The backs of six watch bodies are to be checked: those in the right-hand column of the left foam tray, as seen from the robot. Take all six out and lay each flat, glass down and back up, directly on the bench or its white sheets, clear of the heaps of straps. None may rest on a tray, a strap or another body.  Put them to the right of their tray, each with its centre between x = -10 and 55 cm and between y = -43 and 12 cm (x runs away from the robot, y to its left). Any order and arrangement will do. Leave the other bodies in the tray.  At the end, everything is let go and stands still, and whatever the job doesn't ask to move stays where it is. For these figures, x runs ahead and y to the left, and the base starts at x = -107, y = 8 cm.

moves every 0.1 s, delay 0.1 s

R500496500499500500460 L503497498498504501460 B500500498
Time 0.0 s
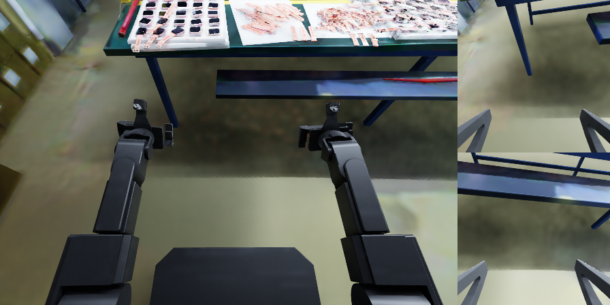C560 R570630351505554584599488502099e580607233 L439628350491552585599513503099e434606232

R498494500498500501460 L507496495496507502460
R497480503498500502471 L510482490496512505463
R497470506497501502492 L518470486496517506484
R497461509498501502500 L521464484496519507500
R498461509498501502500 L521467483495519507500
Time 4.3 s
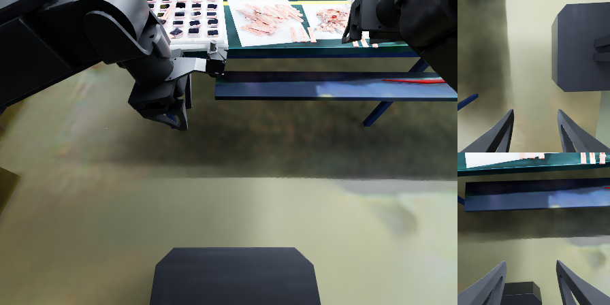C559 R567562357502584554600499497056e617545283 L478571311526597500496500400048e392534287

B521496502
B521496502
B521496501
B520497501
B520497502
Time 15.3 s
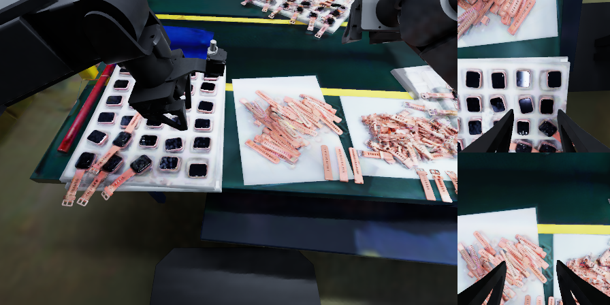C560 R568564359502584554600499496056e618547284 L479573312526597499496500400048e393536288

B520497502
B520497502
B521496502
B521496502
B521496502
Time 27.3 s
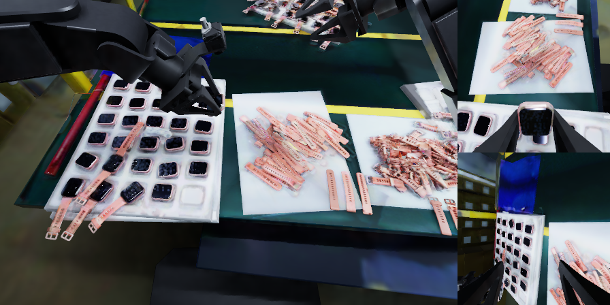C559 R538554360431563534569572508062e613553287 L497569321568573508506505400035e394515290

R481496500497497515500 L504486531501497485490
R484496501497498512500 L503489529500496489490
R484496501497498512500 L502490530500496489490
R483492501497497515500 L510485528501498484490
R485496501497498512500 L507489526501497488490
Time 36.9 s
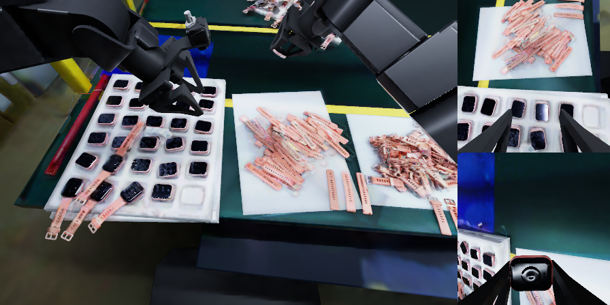C559 R535584382454584530588548501043e595548302 L488569320558581506503505400052e391515286

R504527505499502488490 L499513482500504511500
R501528503499502488490 L503513482500505510500e509504509
R505531505501503484490 L500517482500503513500e511505510
R503527502500502488490 L503515483499503509500
R501528501500502487490 L503521479498505511500
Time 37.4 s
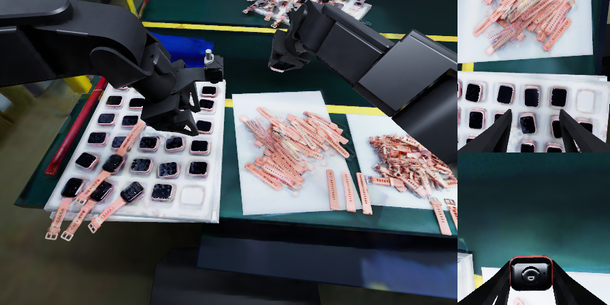C559 R536599384477592533597525498043e588549304 L486576313540592505500506400052e394515289

R506532502501504482490 L499526480499503516500
R503525500499503488490 L502519482498503510500
R499517499499501493490 L504518483497505508500
R505515500499502494490 L499519489499503511500
R508517500499502493490 L501522488499503511500
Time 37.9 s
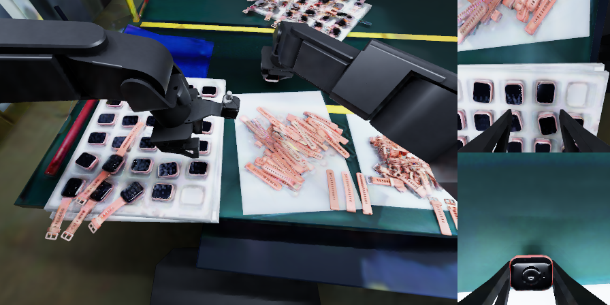C559 R535608385496593535600506496043e579549307 L485585306520598502495503400052e400517295

R503512499499501495490 L503514490498502506500
R502508498 L501512493498502505500
R504506499 L500512496499501505500
R505506500 L501513496499501506500
R504507499 L500512498499501505500e515493510
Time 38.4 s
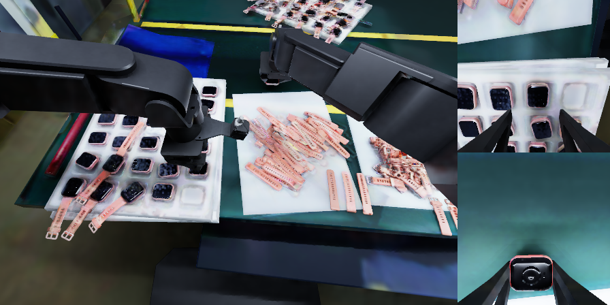C559 R536611385501594535600501495043e577550307 L486591302509600501492501400052e406519299

R503506499e499507497 L500511500500501505500e515490510
R502506498 L496508504501500506500
R500507497499502502490 L499507505501500505500
R502505499 L498508505501499505500
R502504499 L500506506e510492506
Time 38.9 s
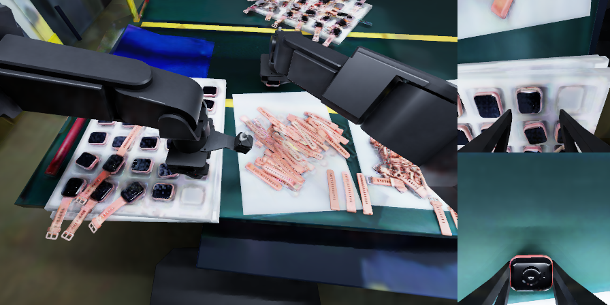C559 R537612385502593536600499495043e576551307 L486595300503600499490499401052e411518302

R502504499 L499504507e507491504
R502504499 L497501509
R502504499 L499500509
R502504499 L499501508
R502504498 L499500508
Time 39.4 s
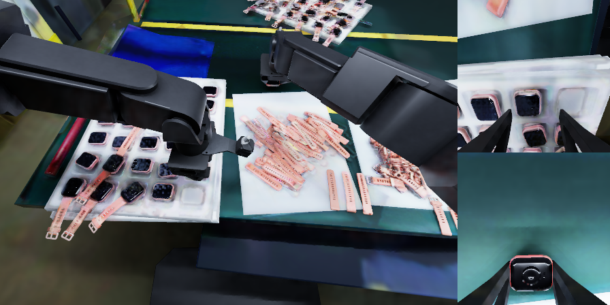C559 R537613386502593536600500494043e576551307 L486596299501600499490499401052e413517304

R502504498 L499501508
R501504498 L499501507
R502504498 L499502506
R501504498 L499501504
R501504498 L499500502
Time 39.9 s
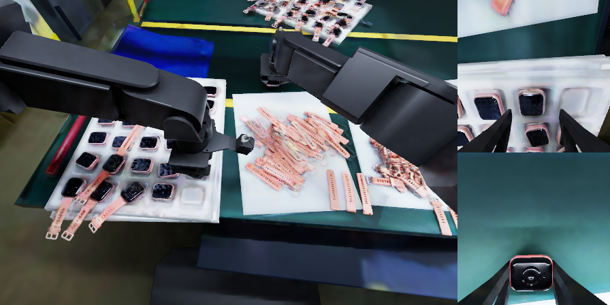C559 R537613386502593536600500494043e576552307 L486596301500600500490500400052e413517304

R501504498
R501503498
R501503498
R501502499 L499507501
R500501499 L498513501500499500500
R500500500 L497515500
L499514496
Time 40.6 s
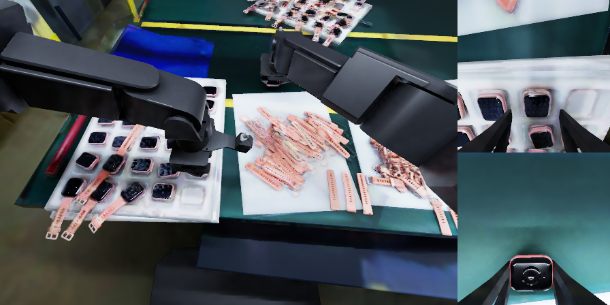C559 R537613386502593536600500494043e576552307 L485598302500600501492501400052e413517304

L499512496498499500500
L500510498
L500509498e503502502
L501507497e504501502
L500504498
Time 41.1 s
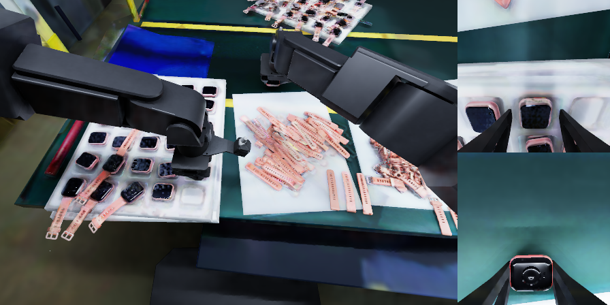C559 R537613386502593536600500494043e576552307 L485602302501600499493499400052e414519304

L501502499
L501502499
L501502499
L501502499
L501502499500500500486
L501502499500500500486
L500502498500501500492
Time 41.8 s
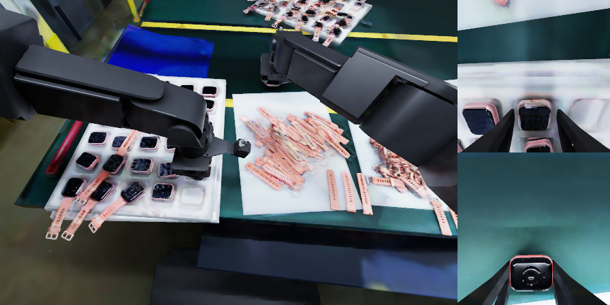C559 R537613386502593536600500494043e576552307 L485603302500600499493499400042e414519304

hold
hold
hold
L500502499
L500504499
L500506498
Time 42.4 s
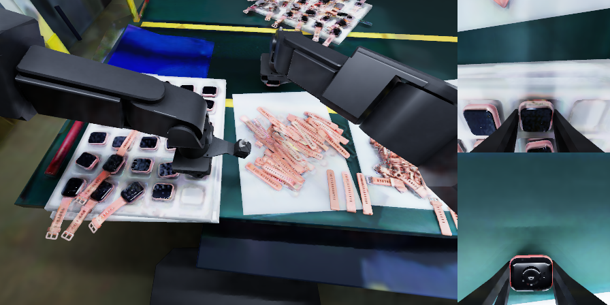C559 R537613386502593536600500494043e576552307 L485603302500600500493500400038e414519305

L500507499
L500505499
L500504499
L500504499
L500504499
L500504499
L500504499
L500504499
L500504499
R500500500500500500515 L500504499500500500488
R500500500500500500515 L500504499500500500488
